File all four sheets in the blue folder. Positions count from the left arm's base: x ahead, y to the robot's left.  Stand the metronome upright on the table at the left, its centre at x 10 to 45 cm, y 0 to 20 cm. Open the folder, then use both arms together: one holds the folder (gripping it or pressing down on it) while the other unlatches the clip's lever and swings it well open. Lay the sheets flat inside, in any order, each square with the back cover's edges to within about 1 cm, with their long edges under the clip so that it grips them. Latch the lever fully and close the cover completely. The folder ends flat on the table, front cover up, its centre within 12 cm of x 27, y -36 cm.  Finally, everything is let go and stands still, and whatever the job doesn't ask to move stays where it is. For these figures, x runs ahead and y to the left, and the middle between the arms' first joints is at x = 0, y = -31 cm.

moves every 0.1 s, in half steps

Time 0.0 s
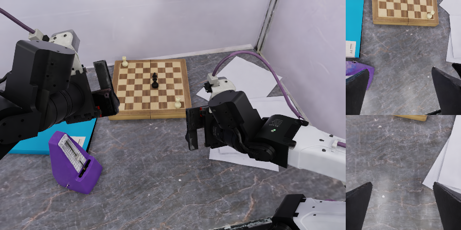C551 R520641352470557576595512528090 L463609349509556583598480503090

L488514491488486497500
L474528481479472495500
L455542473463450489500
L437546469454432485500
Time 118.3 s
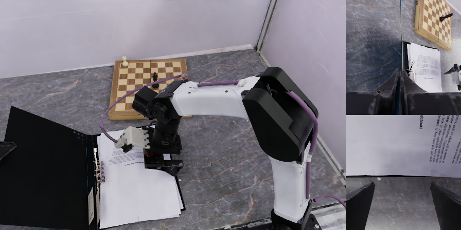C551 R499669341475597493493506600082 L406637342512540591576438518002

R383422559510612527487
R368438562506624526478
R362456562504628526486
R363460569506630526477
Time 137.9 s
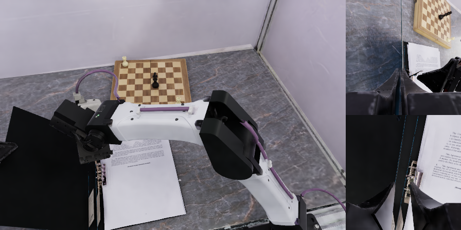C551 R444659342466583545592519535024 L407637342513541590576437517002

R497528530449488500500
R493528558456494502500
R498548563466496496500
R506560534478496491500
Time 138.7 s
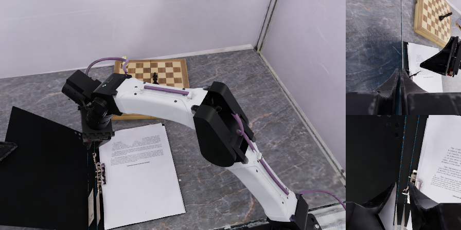C551 R442657353461588529591531529020 L407637342512541591576437518002

R500540502496496493495
R500540502496496493495
R501540502496496493495
R501538502497496493495
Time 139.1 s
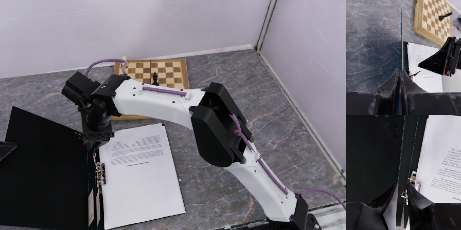C551 R442660353463588528591529529014 L407637342512541591576437518002

R503526503497496495495
R501510504499498498495
R499496504
R497492503
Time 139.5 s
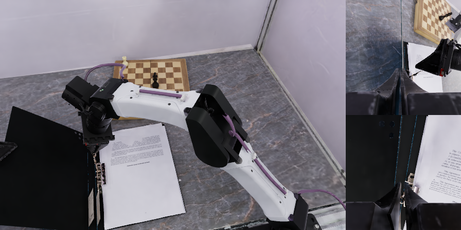C551 R442663352463589526591528531007 L407637342512541591576437518002

R500496502
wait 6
R505494497508506500500
R506488491516514502500
R514482475525516500500
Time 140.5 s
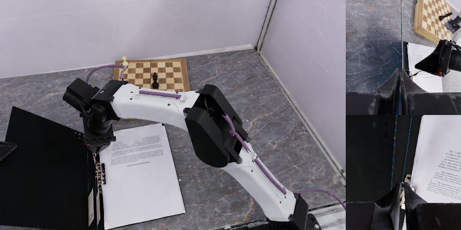C551 R444666352467590528592525529006 L407637342512541591576437518002

R513462460530516503500
R498438446537512509500
R490432444538510513500
R488446454534510514500
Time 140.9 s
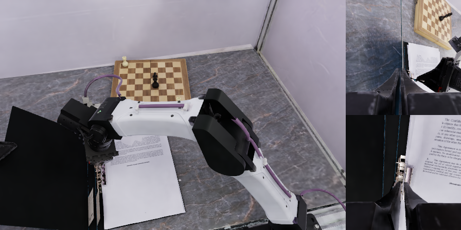C551 R448665342473588539594516530006 L407637342512540591576437518002

R488462462529510515500
R486472470525510516500
R484472472525510516500
R484472474523508516500
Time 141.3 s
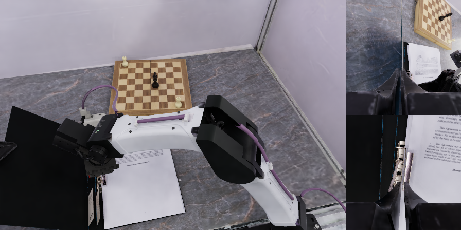C551 R449667336475585547595511531006 L407637342512540591576438518002

R483474476525508518500
R481476475522508520500
R481478475524508520500
R480480479524508520500
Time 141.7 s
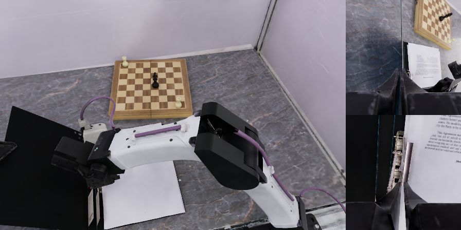C551 R450671332476581554595507531006 L407637342512540591576438518002

R480482479524508520500
R479486483522508520500
R479488485520508519500
R483494486517506516500
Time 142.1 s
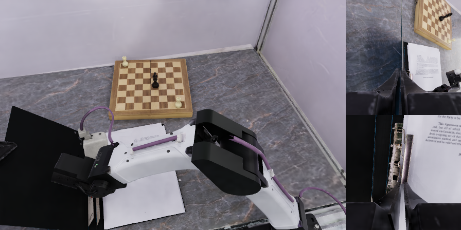C551 R451674330477576561595505530006 L407637342512540591576438518002

R487502485513504513500
R485500486509502514500
R484498488505502514500
R484496488503502513500
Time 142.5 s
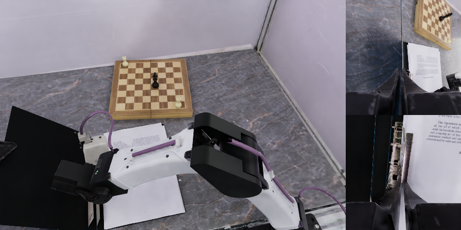C551 R451674329477573564595504530006 L407637342512540591576438518002

R484496488501502513500
R484496488501502513500
R484496488501502513500
R484494488501502513500
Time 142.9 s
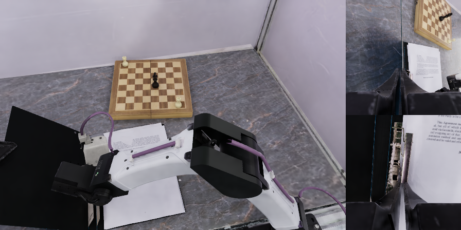C551 R451674329477572565596505529006 L407637342512540591576438518002

R486494489500500510500
R486496491498498510500
R486496491496498507500
R488496491497498505500
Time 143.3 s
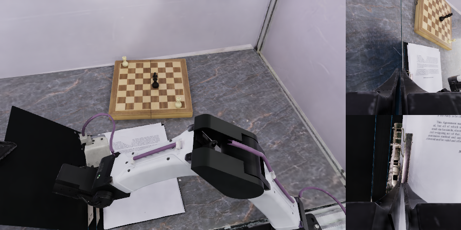C551 R451674329476571566596506528006 L407637342512540591576438518002

R490496491497498505500
R490496491497498503500
R490496491
R491496494
R491496494
R491496494
R491496494
R493496494
R493496494
R493496494
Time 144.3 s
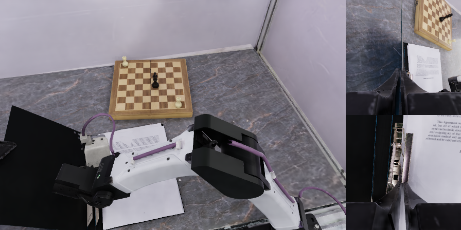C551 R450674329475571566596508528006 L406637342511540591577438518002

R493496494
R495496497 L502502499
R497498497 L502502499
L502502499
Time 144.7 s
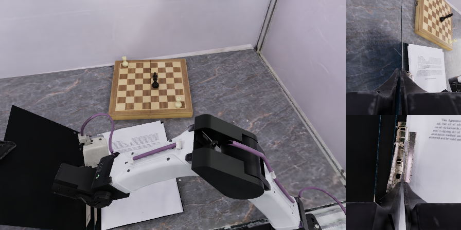C551 R449673328474571565595509529005 L406637342511540591577439517002

L502502499
R503500503 L502502499
R503500503 L502502499
L502502499
R503500503 L502502499
L502502499
R503500503 L502502499
hold
R510492502501500496500
R518482502502502492500
R515454497506502493500
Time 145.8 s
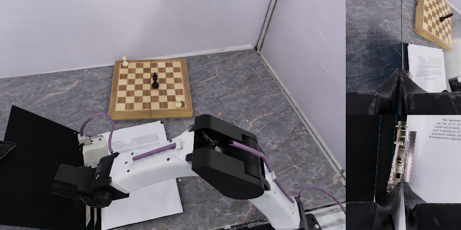C551 R449673327474572564595508529005 L406636342511540591577439517002

R512428493509502496500
R501422494512502501500
R502424500514504503500
R526448522513508497500 L497496503
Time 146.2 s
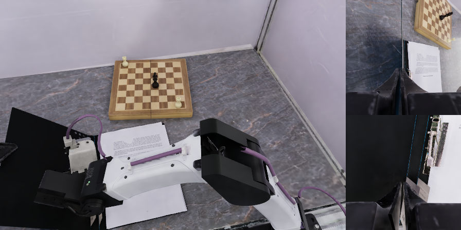C551 R443664319465570562593516534005 L407638341512542590575437519002

R540472540513512489500 L495494503505500505499
R549484546514514485500 L495494503505500505499
R549488546514512485500 L495494503505500505499
R547488546514512485500 L497494503505500505499
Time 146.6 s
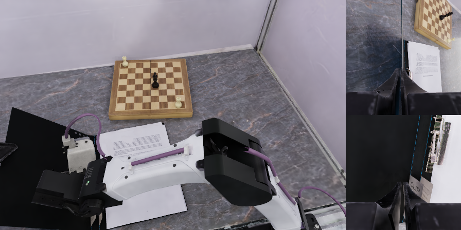C551 R443663319465570562593516534005 L407638341512542590575436519002

R546486548513512487500 L497494503505500505499
R543488545513512487500 L497494503503500505499
R538488540513510489500 L497494503503500505499
R531496534511508490500 L495496503503500505499
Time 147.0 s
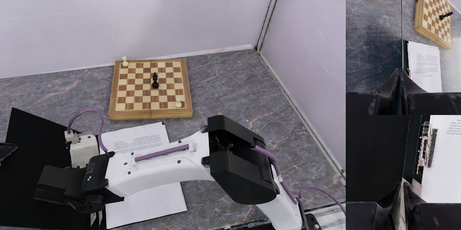C551 R446660322469568566594513531005 L407638341512542590575436519002

R522506522506506491500 L495496503503500505499
R513512507504502493500 L495496503503500505499
R507514497 L497496503503500505499
R501514494 L497496503503500505499
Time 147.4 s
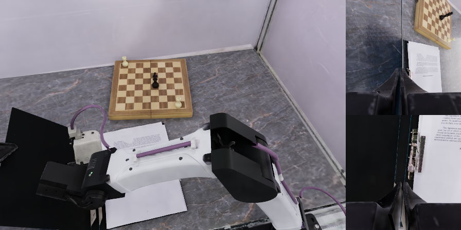C551 R448660325472567569595509529005 L407638341512542590575436519002

R499514494 L495496503503500505499
R499512494 L495496503
R497510495 L495496503
R497508495 L496496501
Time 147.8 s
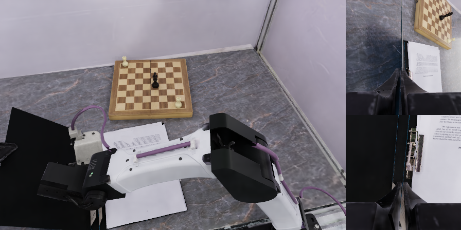C551 R448661325473567569595509529005 L407638341512541590575437519002

R497508497 L496496501
R497508497 L496496501
R497506497 L498496501
R497506497 L500496502
R497506497 L500496502
R497506497 L498496501
R497506497 L498496501
R497506497
R497504497
R497502497
hold
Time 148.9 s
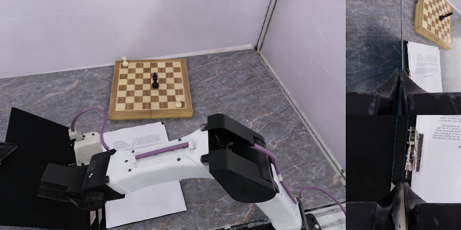C551 R448661325473568569595508529005 L407637341512541590575437519002

hold
hold
hold
R500502490482492498500
R503504480466484496500
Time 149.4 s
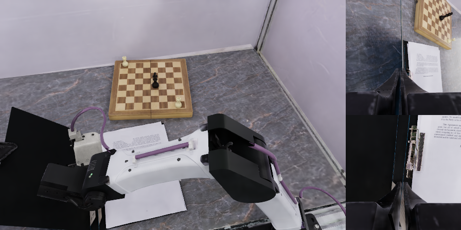C551 R448662323472569566595509531005 L407637341512541590575437518002

R503494495451478497500
R507478516441478498500
R499464557458488505500
R485454581475496509500
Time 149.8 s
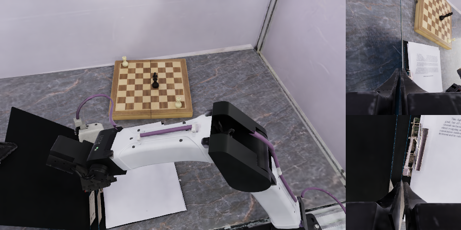C551 R448663329470582548593515533005 L407637341512541590576437518002

R482466568494500509500
R480482549501502506500
R493508513504500501500
R499520494504500499500
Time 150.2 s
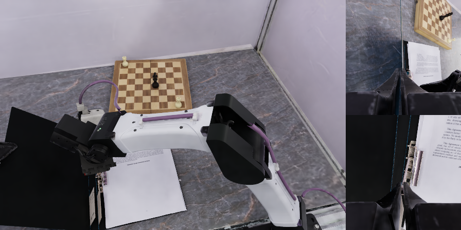C551 R447661335468582548593517532005 L407637341512541590576437518002

R500510492
R501504494
R498496500
R497492503
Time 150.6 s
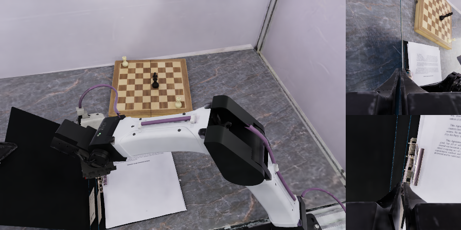C551 R447663334468582548593517533005 L407637341512541590576437518002

R501492504
R501492504
R501494504
R500492502
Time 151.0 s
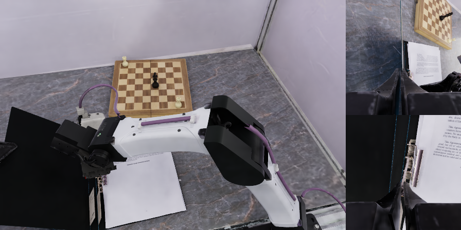C551 R447663335468581549593516533005 L407637341512541590576437518002

R500492500
R500492500
R500494500
R500492500
R500492500
R499492498503502503500
R499492494505504503500
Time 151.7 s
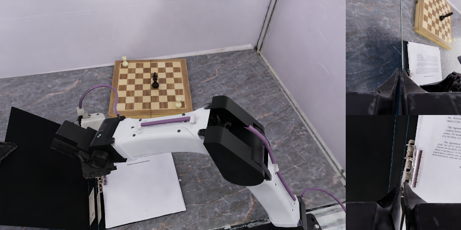C551 R447664335469581550593516532005 L407637342512541590576438518002

R501494488510506502500
R500496484512504503500
R500498484512504503500
R500500484509504504500
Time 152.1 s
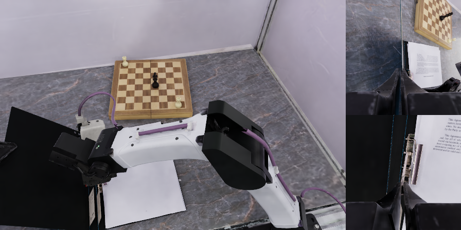C551 R448666332470579554594513532005 L407637342512541590576438518002

R501500488509504504500
R500502490511506505500
R503504488510504502500
R504512482506500499500
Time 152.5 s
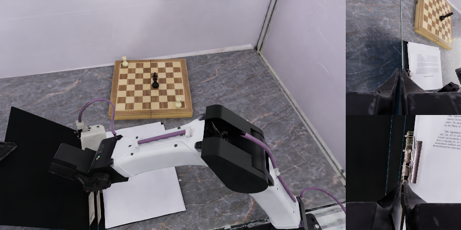C551 R448667330471575559594512531005 L407637342512541590576438518002

R504510484
R505508487
R505504489
R504504491
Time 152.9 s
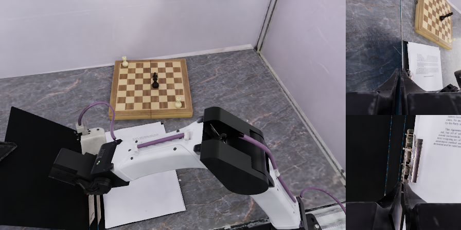C551 R448668330471574560594512531005 L407637342512541590576438518002

R504502491
R504502491
R504502491
R504500493
R504500493
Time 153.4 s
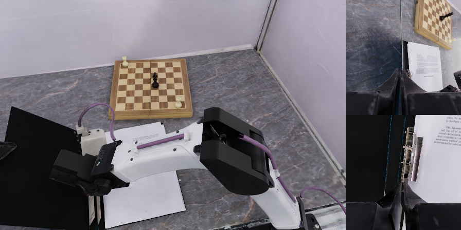C551 R448668329471574560594512532005 L407637342512541591576438518002

R503498495
R503498497
hold
hold
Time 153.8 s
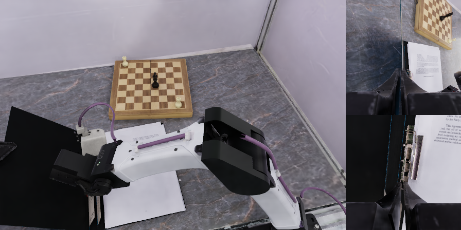C551 R448668328470575559594512532005 L407637342512541591576438518002

hold
hold
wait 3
R495504503506504501500
R495510505510504502500
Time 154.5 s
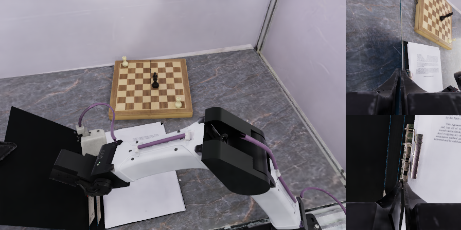C551 R449668328471575559594512532005 L407637342512541591576438518002

R493518503512506503500
R494526501512506503500
R496534499510504500500
R498542500509502498500
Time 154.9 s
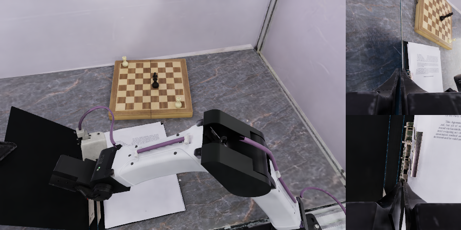C551 R449669327471574561594511532005 L407637342512541591576438518002

R497538503507502497500
R496534507506504499500
R495532511506504499500
R496532509506504499500
R495532511506504499500
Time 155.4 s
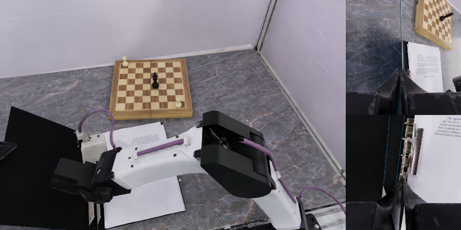C551 R449670326471573561594511532005 L407637342512541591576438518002

R497532512506504499500
R498530510506504499500
R499520512506504499500
R500510508 L502504499
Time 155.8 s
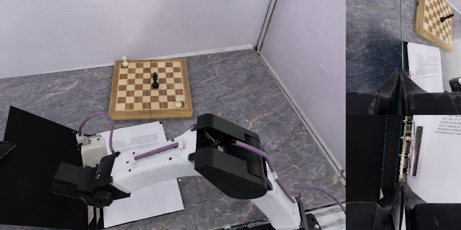C551 R448672327471572563594510531005 L406637342511541591576438519002

R503510507 L503504497
R503510507 L505504497
R503510505 L505504497
R503510503 L507504497
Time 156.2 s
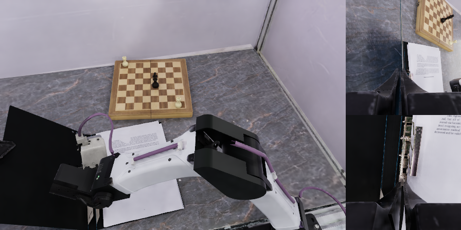C551 R448672327471571564594510531005 L406637342510541591577439519002

R504508501 L507504497
R504510501 L507504497
R504510501 L505504497
R504510501 L505504497
R504508501 L505504497
R504510501 L505504497
R504510501 L505504497
R504508501 L505504497
R501514502 L507504497
R500518502 L505504497
R503520503497500495500 L505504497
R508520502497500493500 L505504497
R512502501496500491500 L505504497
R516482502496500489500 L505504497
R507458504497500493500 L505504497
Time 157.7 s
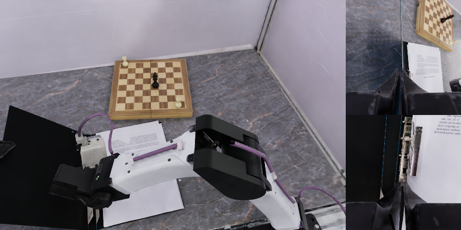C551 R448672327471571565595510531005 L406637342510541591577438519002

R499434504497500497500 L505504497
R499436504 L505504497
R495440505
R500452502
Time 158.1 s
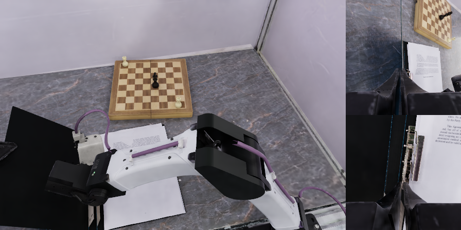C551 R448670327473572565595508531005 L407637341513541590576438517002

R501456502 L496502501
R498456501 L495502503
R496454501 L496502501
R496456501499498506500 L496502501
